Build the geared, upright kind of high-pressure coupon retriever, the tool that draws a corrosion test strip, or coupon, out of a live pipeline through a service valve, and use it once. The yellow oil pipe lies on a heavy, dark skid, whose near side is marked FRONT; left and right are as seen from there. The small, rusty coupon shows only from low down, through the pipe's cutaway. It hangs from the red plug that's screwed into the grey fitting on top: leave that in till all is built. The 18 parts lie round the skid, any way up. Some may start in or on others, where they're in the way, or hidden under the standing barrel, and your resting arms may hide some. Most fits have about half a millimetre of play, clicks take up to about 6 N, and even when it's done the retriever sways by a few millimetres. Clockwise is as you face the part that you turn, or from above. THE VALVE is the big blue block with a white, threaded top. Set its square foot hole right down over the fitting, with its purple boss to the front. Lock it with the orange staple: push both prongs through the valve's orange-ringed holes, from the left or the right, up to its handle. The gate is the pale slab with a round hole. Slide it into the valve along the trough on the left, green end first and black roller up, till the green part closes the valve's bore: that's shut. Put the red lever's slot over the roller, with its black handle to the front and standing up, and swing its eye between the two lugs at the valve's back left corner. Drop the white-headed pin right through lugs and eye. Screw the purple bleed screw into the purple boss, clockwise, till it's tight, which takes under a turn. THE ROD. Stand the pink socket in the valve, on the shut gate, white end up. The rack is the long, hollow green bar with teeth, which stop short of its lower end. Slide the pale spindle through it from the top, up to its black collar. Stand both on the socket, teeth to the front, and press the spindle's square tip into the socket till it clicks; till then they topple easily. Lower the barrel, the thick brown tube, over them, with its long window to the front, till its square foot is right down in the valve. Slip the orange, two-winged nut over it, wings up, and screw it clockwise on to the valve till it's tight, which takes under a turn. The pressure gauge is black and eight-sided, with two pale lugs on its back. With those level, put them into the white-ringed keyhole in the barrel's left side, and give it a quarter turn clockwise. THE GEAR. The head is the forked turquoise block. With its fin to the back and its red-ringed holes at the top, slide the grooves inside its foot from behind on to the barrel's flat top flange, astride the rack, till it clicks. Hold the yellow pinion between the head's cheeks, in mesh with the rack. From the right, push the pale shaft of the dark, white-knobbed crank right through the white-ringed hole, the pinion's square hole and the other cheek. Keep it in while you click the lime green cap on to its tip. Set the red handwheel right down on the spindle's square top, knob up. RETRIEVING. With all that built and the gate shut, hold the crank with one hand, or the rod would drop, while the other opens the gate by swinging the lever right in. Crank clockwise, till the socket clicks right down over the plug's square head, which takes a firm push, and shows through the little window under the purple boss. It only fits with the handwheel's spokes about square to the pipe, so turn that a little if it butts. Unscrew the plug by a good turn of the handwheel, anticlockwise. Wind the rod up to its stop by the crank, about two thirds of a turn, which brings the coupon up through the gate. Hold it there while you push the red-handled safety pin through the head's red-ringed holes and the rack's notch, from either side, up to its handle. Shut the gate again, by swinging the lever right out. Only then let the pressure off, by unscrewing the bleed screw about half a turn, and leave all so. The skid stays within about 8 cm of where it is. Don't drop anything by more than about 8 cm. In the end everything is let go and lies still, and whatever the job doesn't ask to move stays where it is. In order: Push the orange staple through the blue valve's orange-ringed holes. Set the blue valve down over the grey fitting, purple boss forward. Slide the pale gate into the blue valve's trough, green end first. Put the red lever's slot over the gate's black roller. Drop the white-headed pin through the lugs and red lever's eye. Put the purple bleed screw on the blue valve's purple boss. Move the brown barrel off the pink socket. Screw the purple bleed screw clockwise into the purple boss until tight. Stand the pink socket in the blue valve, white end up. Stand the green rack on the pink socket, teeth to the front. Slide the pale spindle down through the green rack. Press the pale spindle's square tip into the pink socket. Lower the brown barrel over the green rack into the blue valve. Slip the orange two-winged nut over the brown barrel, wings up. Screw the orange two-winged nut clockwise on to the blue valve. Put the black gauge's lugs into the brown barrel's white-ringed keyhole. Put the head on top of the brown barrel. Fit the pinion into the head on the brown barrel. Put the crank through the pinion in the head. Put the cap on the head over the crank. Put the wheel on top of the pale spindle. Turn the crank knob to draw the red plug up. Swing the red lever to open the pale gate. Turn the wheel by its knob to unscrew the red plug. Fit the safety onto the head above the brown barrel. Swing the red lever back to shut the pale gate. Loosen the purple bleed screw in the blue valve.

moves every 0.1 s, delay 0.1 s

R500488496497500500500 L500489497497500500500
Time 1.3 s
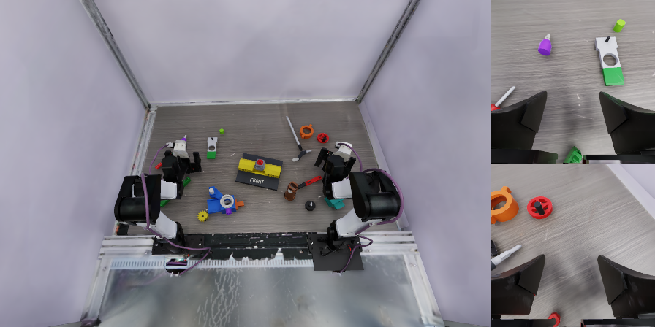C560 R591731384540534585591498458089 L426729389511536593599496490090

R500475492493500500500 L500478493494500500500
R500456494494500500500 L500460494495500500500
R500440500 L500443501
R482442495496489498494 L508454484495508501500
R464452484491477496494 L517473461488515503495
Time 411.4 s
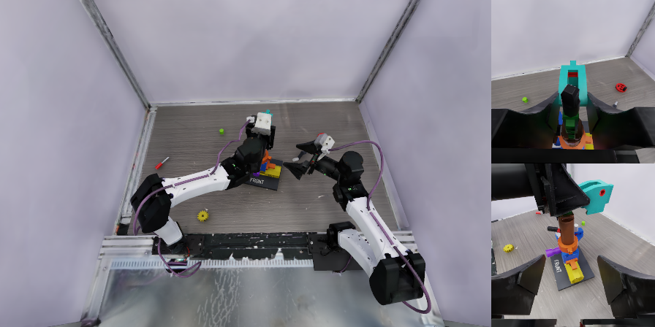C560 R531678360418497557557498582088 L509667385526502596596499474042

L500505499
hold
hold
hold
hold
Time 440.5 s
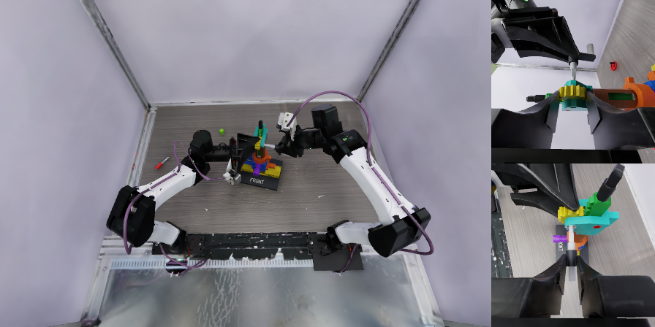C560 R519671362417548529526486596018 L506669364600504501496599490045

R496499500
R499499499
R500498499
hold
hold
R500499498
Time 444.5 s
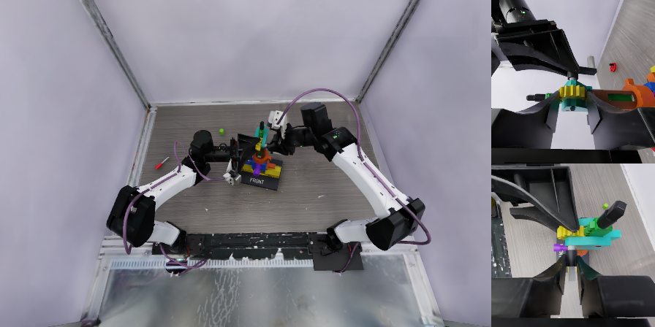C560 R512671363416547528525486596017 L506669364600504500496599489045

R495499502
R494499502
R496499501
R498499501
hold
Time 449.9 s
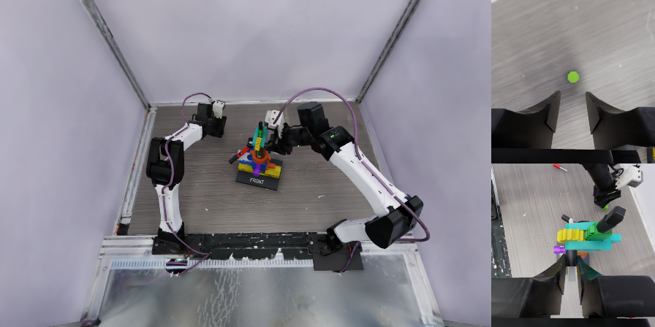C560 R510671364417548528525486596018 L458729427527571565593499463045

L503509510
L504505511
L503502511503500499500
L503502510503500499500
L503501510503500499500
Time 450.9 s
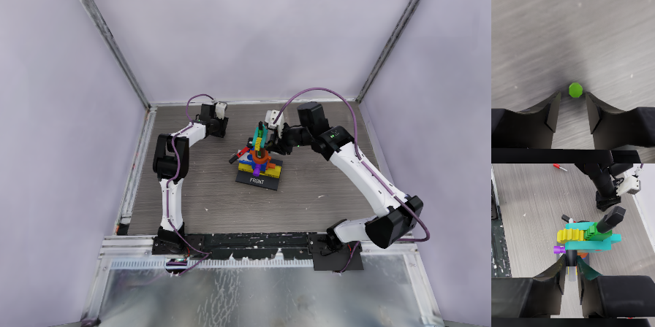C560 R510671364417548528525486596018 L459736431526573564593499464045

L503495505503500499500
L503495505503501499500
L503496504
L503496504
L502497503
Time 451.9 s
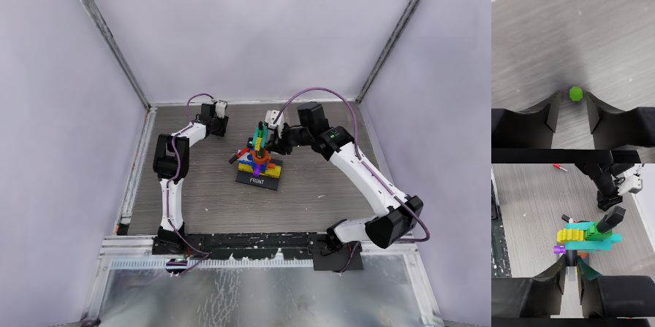C560 R510671364417548528525486596018 L460735433526570566593499464045

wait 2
L500501499
L501501498
L502501498
L502501497
L501501497500499500460
L500502498500499500460
L499502498500499500468
L499502497499499500481
L499502497499499500481
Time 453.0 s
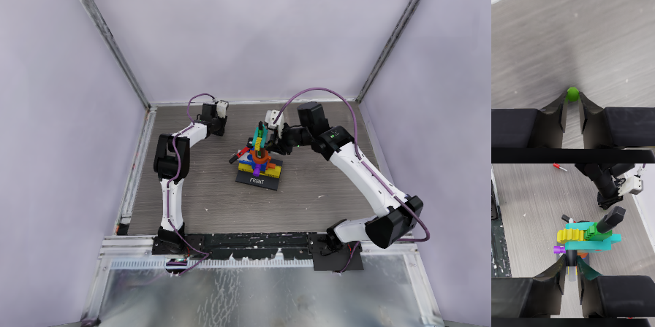C560 R510671364417548528525486596018 L461735433527570566593499463020

L499502497499499500481
L499486496
L499469495
L510454478494500486490
L521440461490500472490
L528427450489499462490
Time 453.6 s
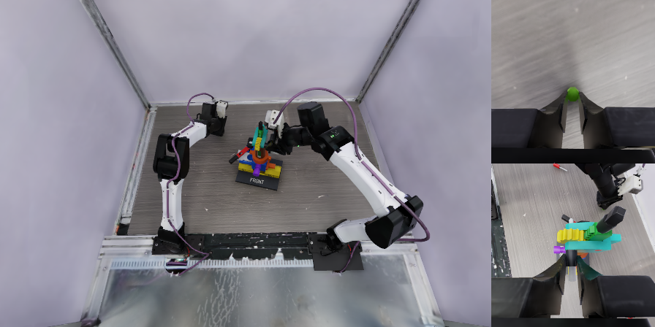C560 R510671364417548528525486596018 L461733430528572564593495465020

L531426442487499457490
L528434440485499456490
L525443440483499456490
L524447440483500456490
L526442443485500455490
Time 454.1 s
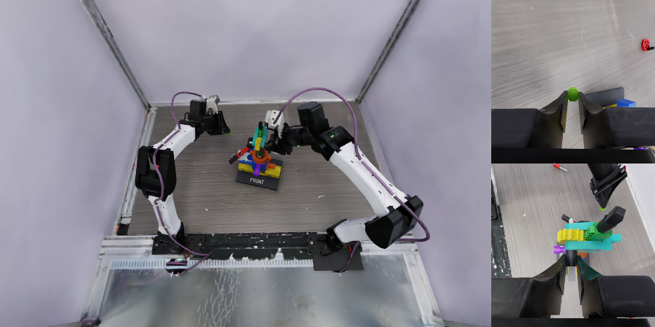C560 R510671364417548528525486596018 L472710411556560557582450472020

L527434446488500454490
L526429448489499454490
L524428448490500454490
L524429448490500455490
L523436450491502459490
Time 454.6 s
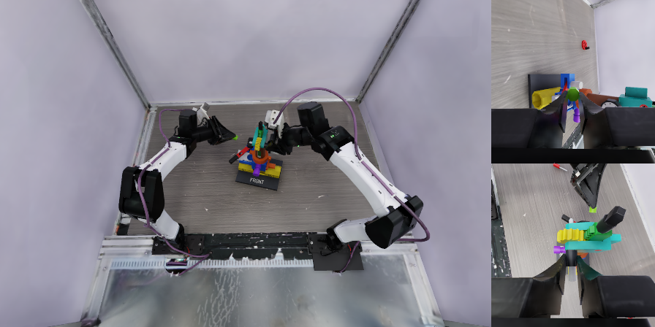C560 R510671364417548528525486596018 L481692392577535553548413488020

L521442453492502463490
L518451460494503469490
L514459466495502474490
L510466473496502479490
L508473476497501483490
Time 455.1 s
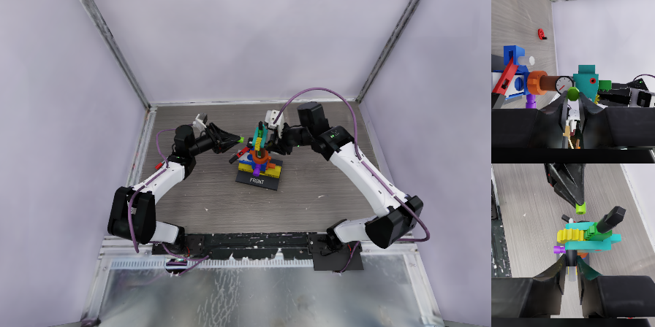C560 R510671364417548528525486596018 L488676377585509552511401498020

L506480483499501489490
L504487490500500493490
L505491495501499496490
L506495496
L505498496
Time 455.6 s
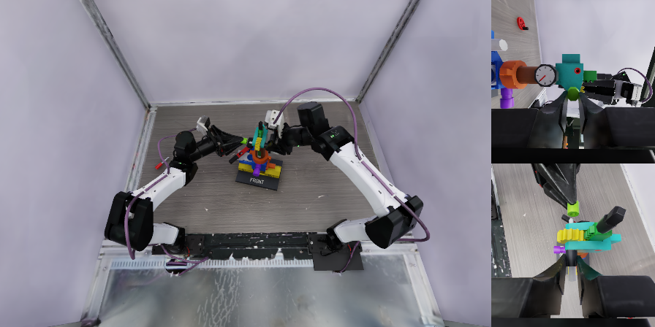C560 R510671364417548528525486596018 L491670372586500550500400501020

L502499497
hold
L498500499
L498500498
L498500498
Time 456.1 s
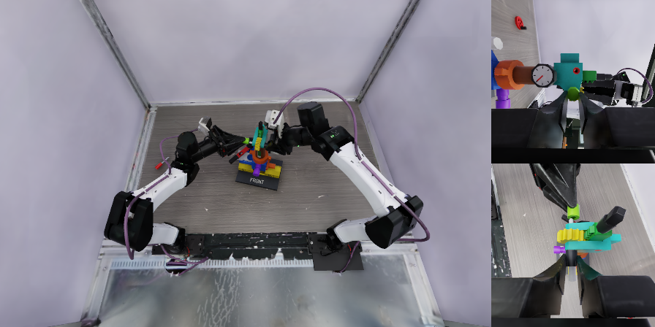C560 R510671364417548528525486596018 L493670371586500551499400501020

L499499498
L499498498
L499498499
hold
hold
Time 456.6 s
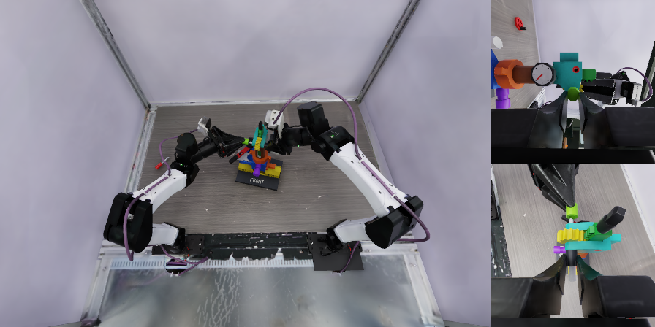C560 R510671364417548528525486596018 L492670371586499551499400500020

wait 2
L501501500
L502502499
L504502499
L505501499
L507501498
L507501498
L505500499
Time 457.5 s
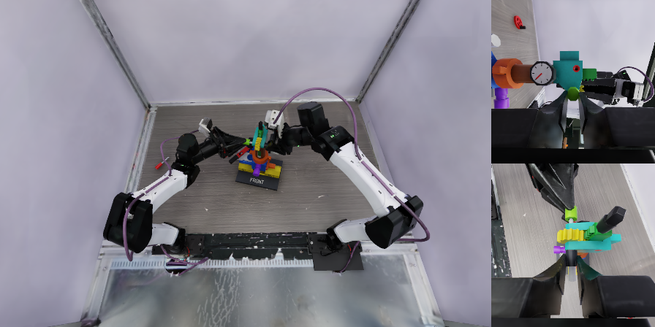C560 R510671364417548528525486596018 L493670370586499551499400500020

L503501500
hold
hold
L503501500
L505500500
L507500499
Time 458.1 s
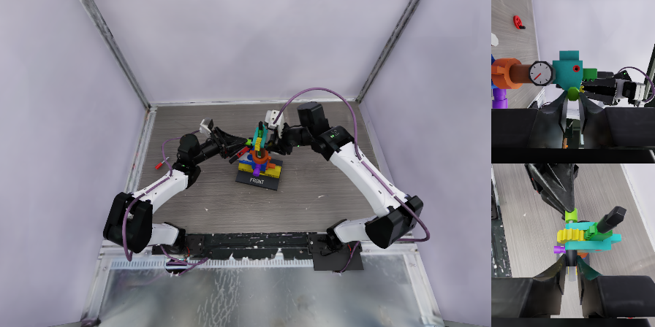C560 R510671364417548528525487596018 L494670370586499551499400500020

L508501498
L506501498
L505500499
R498500499 L505501498
R498500499 L505501498
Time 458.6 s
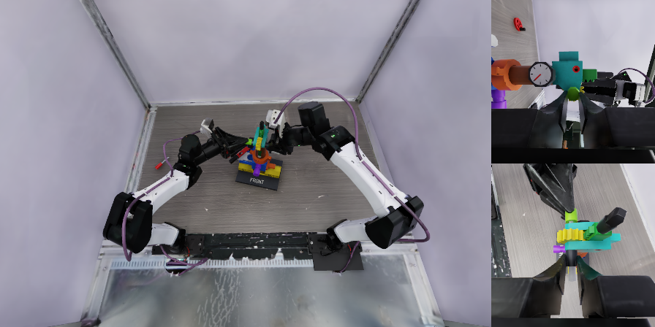C560 R510671364417548529525487596018 L495670370585499553499400500020

R498500499 L505501498
R498500500 L504500498
R498501499 L504501498
R498500499 L504500498
R498500499 L503500498
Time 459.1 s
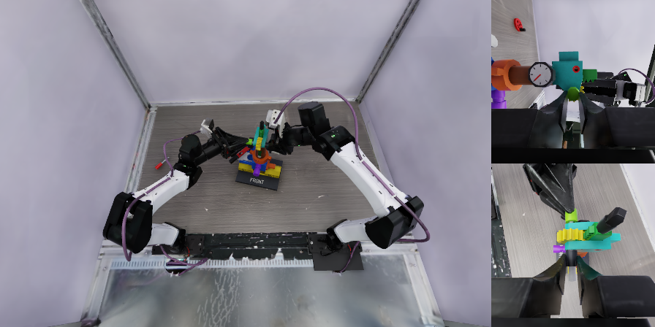C560 R511671364417548529526487596018 L495670370585499553499400500020

R498500500 L503500499
hold
hold
R499500501501499501514 L499500501500501500514
R499500500501499501508 L499500501500501500514
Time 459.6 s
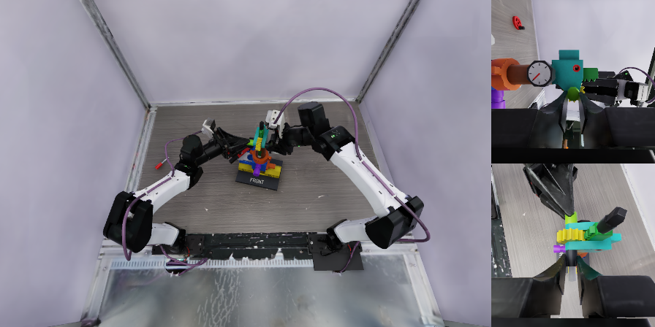C560 R510671364417548529525487596018 L496670370585499552499400500020

R499500500501499501507 L499500501500501500513
R502504500 L498497501
R505507501498502498500 L497494502
R505507500498502497500 L497494502
R505506501498502498500 L497495502
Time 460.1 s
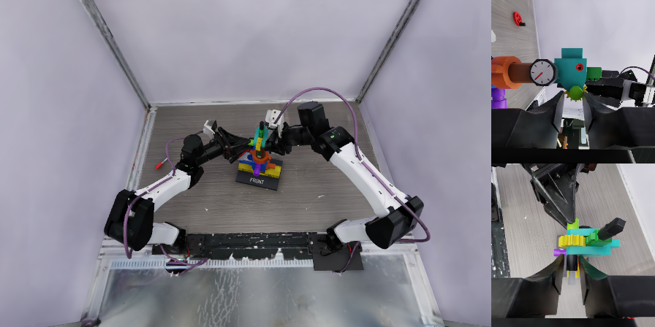C560 R509669364415545527523485596025 L497671369587500550499400501032

R523495494498502498500 L481497491
R542484488498502497500 L464498480
R552490501499512499506 L466499480
R552496516501521502506 L477506484
R541510524501524503511 L495514492495502502500
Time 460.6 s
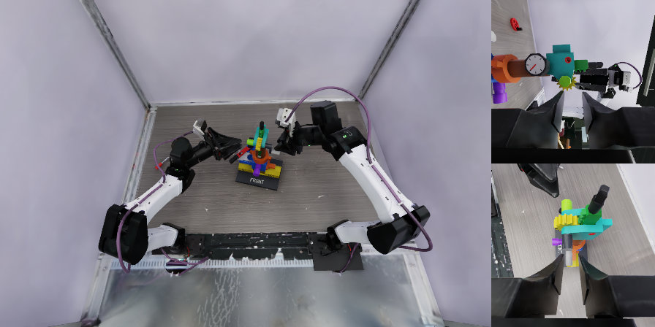C560 R520667363418546534530486594028 L489665366585494552497400494032

R536526529498526503507 L500523498492502503500
R536532537498529503511 L501523499492501503500
R540531543500532504507 L501521499493501502500
R545531547502536504512 L500518499494500502500
R549530550504539505508 L500513499496500501500
